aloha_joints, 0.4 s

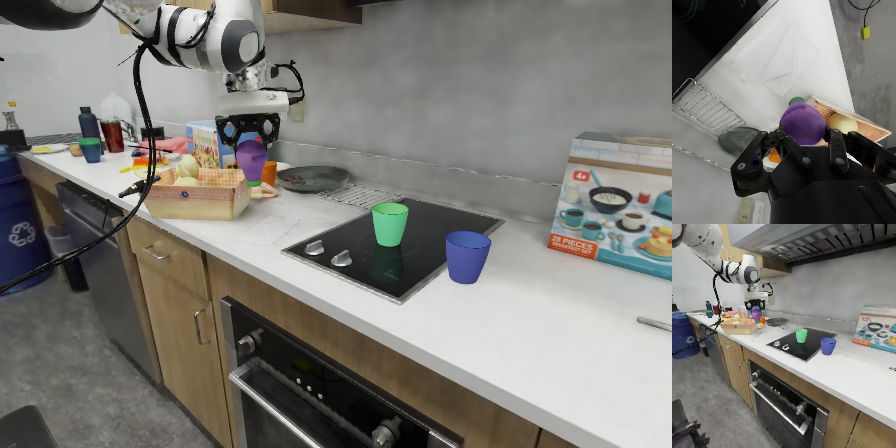R joints 12 37 18 -74 -3 126 -30, 714 366 170, 20 26 -95, -83 55 -2, 63. Camera 163 -372 351, 70 60 -37, 65 -76 0
[0.206, 0.645, 0.319, -1.292, -0.045, 2.206, -0.531, 0.72]

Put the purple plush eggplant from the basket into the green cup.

[0.157, 0.592, 0.257, -1.357, -0.030, 2.237, -0.425, 0.26]
